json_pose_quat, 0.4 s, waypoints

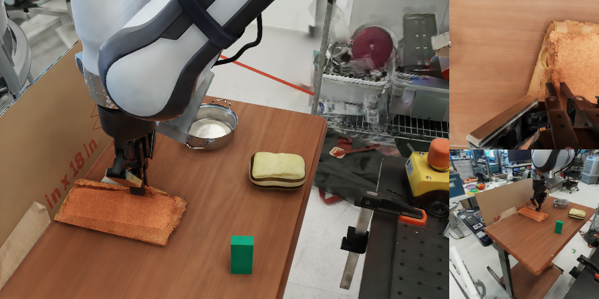R 675 26 32, -1 0 -100, -15 99 0, 9. Camera 358 499 581, 27 -71 -65, -93 -36 0
{"arm": {"position": [0.675, 0.026, 0.032], "rotation": [0.004, 0.074, -0.997, 0.000], "gripper": 0.009}}

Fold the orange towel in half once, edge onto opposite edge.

{"arm": {"position": [0.680, 0.024, 0.032], "rotation": [0.000, 0.079, -0.997, -0.001], "gripper": 0.000}}
